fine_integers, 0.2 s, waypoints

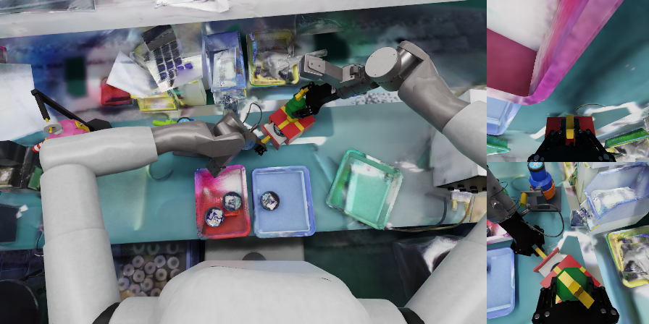R 505 -127 155, 8 63 -77, 99 -12 0, 50. L 427 -23 38, 25 -32 -91, 79 61 0, 12. Camera 138 3 855, 27 4 -96, 1 -100 -4
50508,-12705,15507,-19452,-17234,-7030,5007,42658,-2307,3843,12158,24745,-2603,1197

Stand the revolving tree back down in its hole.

50508,-12699,15506,-19424,-17231,-7050,712,42800,-2357,3451,12210,24898,-2493,0
